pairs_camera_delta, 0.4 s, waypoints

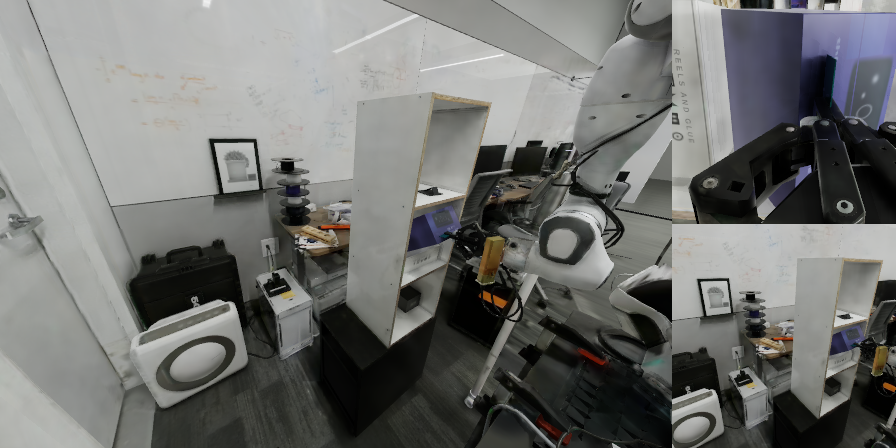R 381 36 743, -61 -24 76, -4 -94 -33, 3. Camera 216, 2 -91 -40

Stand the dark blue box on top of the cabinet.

position x=+4 y=+2 z=-4 rotation rx=+0.0 ry=+0.0 rz=+0.2 grip=-2
